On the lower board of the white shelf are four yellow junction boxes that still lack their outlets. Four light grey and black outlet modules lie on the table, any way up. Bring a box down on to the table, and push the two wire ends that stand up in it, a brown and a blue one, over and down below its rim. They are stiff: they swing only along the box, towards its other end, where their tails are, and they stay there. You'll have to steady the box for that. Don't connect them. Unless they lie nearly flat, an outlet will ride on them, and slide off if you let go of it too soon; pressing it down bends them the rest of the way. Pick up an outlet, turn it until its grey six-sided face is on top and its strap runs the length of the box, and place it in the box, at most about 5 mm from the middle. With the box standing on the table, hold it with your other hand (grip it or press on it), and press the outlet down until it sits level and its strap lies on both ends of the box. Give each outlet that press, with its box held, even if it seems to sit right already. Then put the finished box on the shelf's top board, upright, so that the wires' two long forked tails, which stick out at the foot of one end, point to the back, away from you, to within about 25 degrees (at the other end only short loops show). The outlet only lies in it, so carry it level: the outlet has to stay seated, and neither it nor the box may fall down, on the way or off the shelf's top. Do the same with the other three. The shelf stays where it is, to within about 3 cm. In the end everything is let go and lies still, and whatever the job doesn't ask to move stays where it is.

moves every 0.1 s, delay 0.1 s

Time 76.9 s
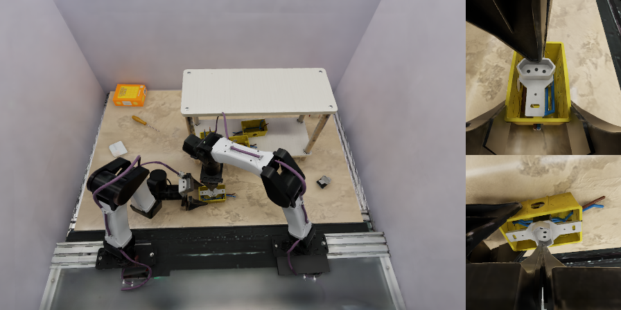C561 R489730343502600506599499490000 L485742339598518512512499401060

hold
R501502499
R501502499
R501502499
R501502499
R501502499
R501502499
R501502499
R501502499
R508501507504499500540
R516500515509497501540
R519497520516497502539
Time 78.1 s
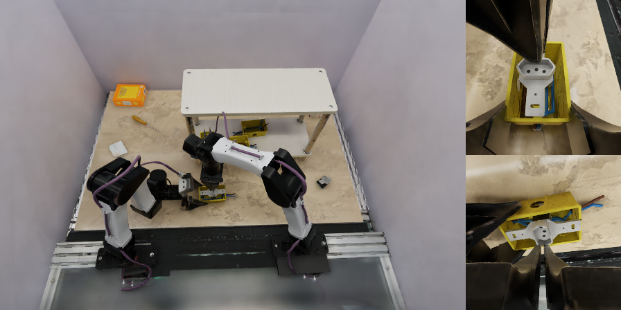C561 R490730343502600506599499489021 L485742339598518512512499401060

R517492525524495504509
R513488528528494505505
R511488529530494505500
R511488530531494504500
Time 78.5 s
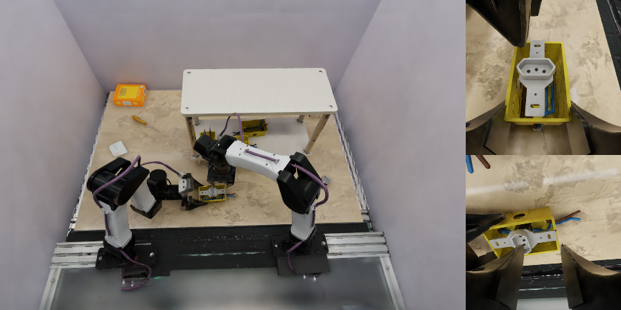C561 R498728347499598522600503491045 L485742339598518512512499401060

R512489530531494504500
R512488530531495504500
R511485531532495504500
R510483533532496504500
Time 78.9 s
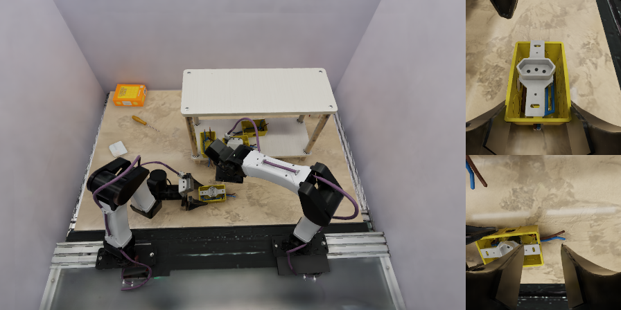C561 R505725351494590544600508497045 L485742339598518512512499401060

R510482534532496504500
R512481534532497503500
R513479533533498503500
R514477533533498503500
